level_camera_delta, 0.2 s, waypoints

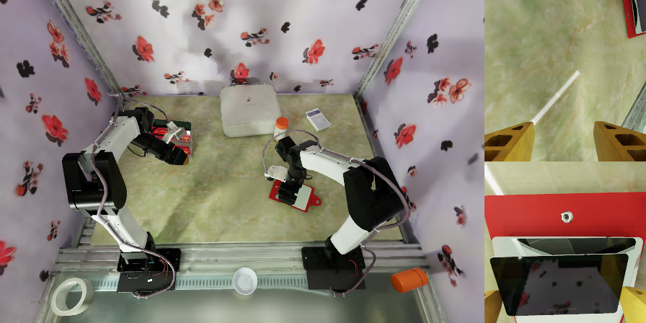R 181 820 353, 1 100 -5, 38 5 92, 85. L -210 720 422, 65 75 -5, 62 -58 -53, 41. Camera 851, 0 86 50, 100 0 0

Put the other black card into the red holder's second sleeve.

R520487499506501501495 L500500500500500500499
